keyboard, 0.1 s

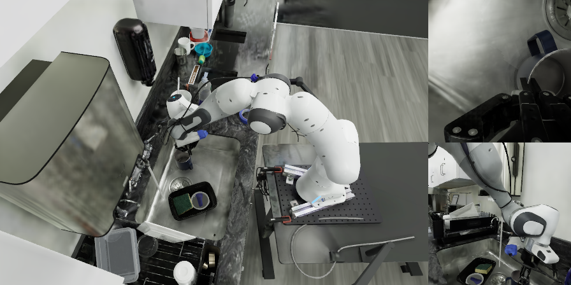R -129 1135 700, 13 97 -22, -92 4 -39, 5. Camera 1081, 0 83 56, 100 0 0

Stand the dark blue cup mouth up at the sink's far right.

> f3 x5
